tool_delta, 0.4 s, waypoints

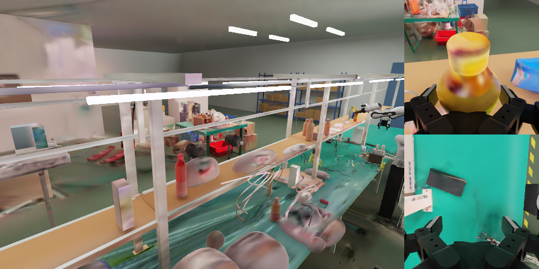R 2806 852 3274, 5 100 7, 65 2 -76, 85. L 2288 592 3219, -44 49 75, 86 0 51, 85. Camera 1160, 0 27 96, 100 0 0

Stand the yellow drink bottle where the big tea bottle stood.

R565467546504558491500 L500501479500499500500
